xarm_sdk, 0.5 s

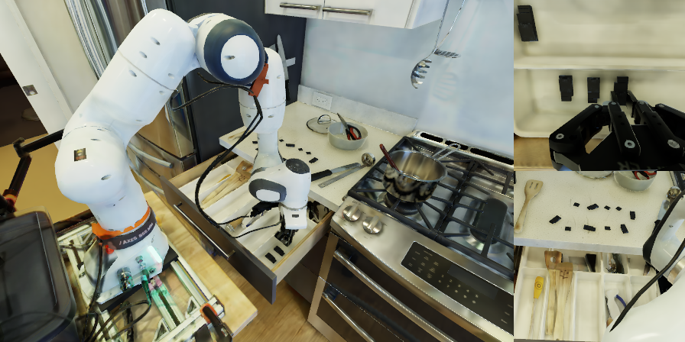R 399 -213 -125, -1 1 -100, 100 -1 -1, 18. Camera -77 -525 638, 56 55 -62, 69 -72 -1
arm.set_servo_cartesian([399.0, -213.4, -124.5, -179.4, -0.5, 89.2])
arm.set_gripper_position(173)

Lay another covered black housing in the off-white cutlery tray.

arm.set_servo_cartesian([401.5, -218.4, -137.1, -179.8, -0.4, 89.2])
arm.set_gripper_position(2)
